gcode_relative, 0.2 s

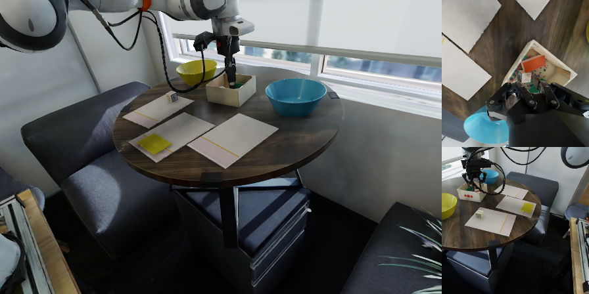R 785 -20 52, -1 -3 -100, 70 72 -3, 40. Camera 232 -584 382, 51 62 -60, 71 -69 -11

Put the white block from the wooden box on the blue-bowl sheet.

G91 G1 X0.5 Y-0.2 Z-4.1 A0.0 B0.3 C0.8 S40.2
